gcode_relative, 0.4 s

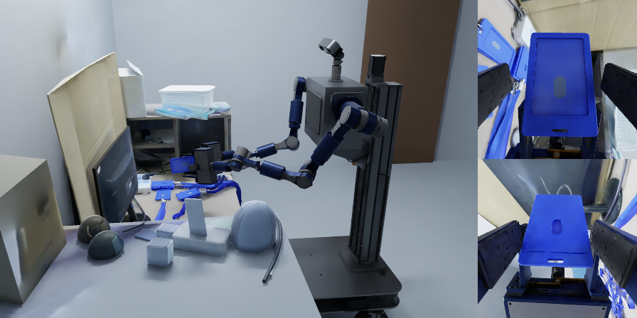R 640 -63 183, 79 61 8, -5 20 -98, 67. L 664 -26 186, 69 -69 -22, 10 -21 97, 86. Camera 614 1772 869, -10 -93 -34, -99 11 0

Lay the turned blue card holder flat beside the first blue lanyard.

T1 G91 G1 X0.0 Y-0.1 Z-0.5 A-0.2 B0.0 C0.0 S55.7
T2 G91 G1 X2.3 Y-4.0 Z0.6 A-0.3 B-0.1 C0.2 S57.6
